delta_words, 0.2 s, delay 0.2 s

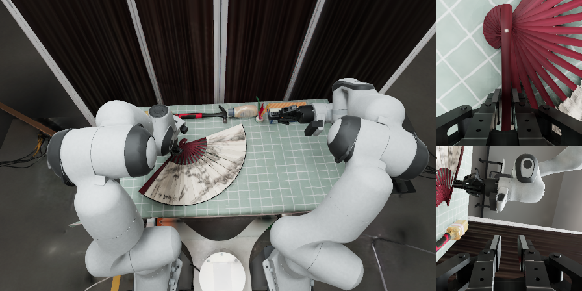R 228 861 640, -100 0 -6, 1 -99 -15, 20. L -204 1064 584, 1 100 4, 82 2 -58, 11. Camera 1116, 0 86 50, 100 0 0

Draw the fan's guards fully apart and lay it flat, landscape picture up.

L up 2 away 1 tipaway 0 close 11
